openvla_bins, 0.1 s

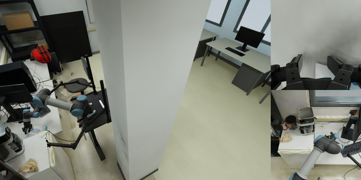R -1400 548 1950, -8 98 18, 12 -17 98, 45. Camera 1740, 0 -74 -67

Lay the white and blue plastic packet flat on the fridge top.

132 128 128 128 127 127 135
